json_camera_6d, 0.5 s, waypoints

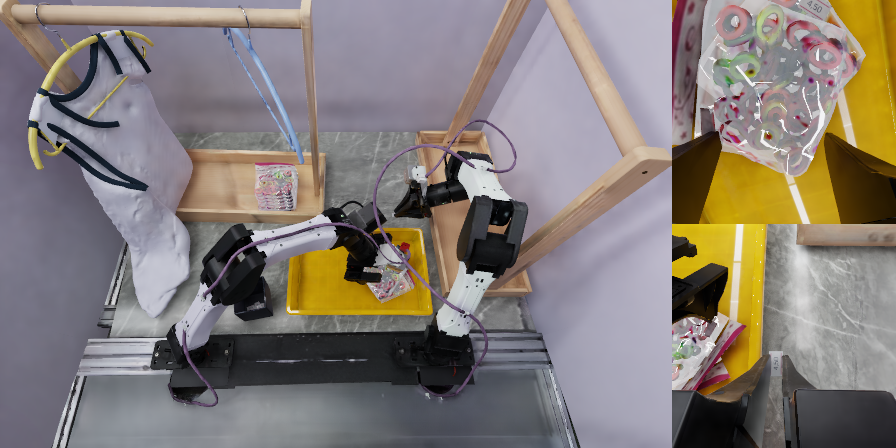R 173 -34 946, -91 22 35, -2 -88 48, 10. L 89 122 951, 51 56 65, -30 83 -47, 84. Camera 936, 1 -47 -88
{"right": {"position": [0.173, -0.034, 0.946], "rotation": [-0.413, -0.431, -0.802, -0.021, -0.876, 0.482], "gripper": 0.010}, "left": {"position": [0.089, 0.122, 0.951], "rotation": [0.806, -0.043, -0.590, -0.301, 0.828, -0.472], "gripper": 0.084}}

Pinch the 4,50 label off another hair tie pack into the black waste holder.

{"right": {"position": [0.173, -0.035, 0.945], "rotation": [-0.415, -0.425, -0.804, -0.021, -0.880, 0.475], "gripper": 0.000}, "left": {"position": [0.090, 0.121, 0.950], "rotation": [0.800, -0.043, -0.599, -0.302, 0.833, -0.463], "gripper": 0.085}}
